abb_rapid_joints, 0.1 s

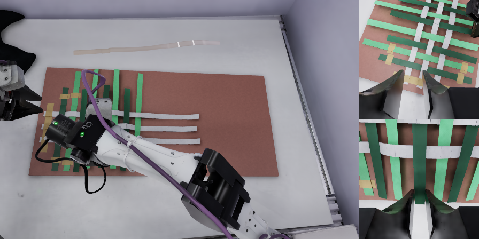R joints 61 134 114 -59 18 59, 254 106 46, 36 1 -93, 1 -100 0, 15. L joints 12 108 79 -61 62 88, 367 255 127, 21 -86 -47, -97 -24 1, 31. Camera 18 -1 847, 39 -12 -91, -4 -99 11
T_ROB_R: MoveAbsJ [61.1,133.8,114.1,-59.4,18.4,58.8], vmax, fine, tool0;
T_ROB_R: g_MoveTo 14.9;
T_ROB_L: MoveAbsJ [12.2,107.7,79.1,-60.5,62.0,88.3], vmax, fine, tool0;
T_ROB_L: g_MoveTo 30.7;

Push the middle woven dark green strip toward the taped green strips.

T_ROB_R: MoveAbsJ [61.0,136.1,115.2,-59.8,17.9,59.3], vmax, fine, tool0;
T_ROB_R: g_MoveTo 8.5;
T_ROB_L: g_MoveTo 31.7;
